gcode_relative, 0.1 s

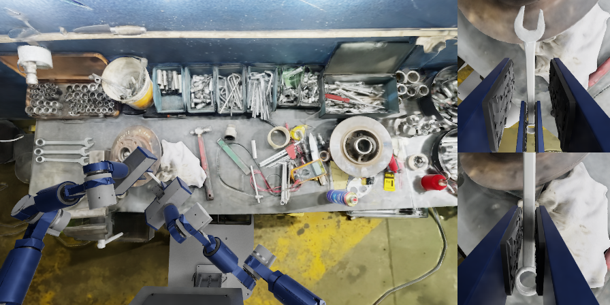R 362 145 183, 35 38 -86, 74 -67 0, 9. L 409 193 225, -1 -1 -100, 74 -67 0, 25. Camera 396 -99 1057, 11 0 -99, 2 -100 0

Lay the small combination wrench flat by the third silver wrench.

T1 G91 G1 X0.0 Y0.0 Z0.0 A0.0 B0.0 C0.0 S0.0
T2 G91 G1 X-2.7 Y-1.4 Z-11.4 A0.0 B0.4 C-0.3 S23.4
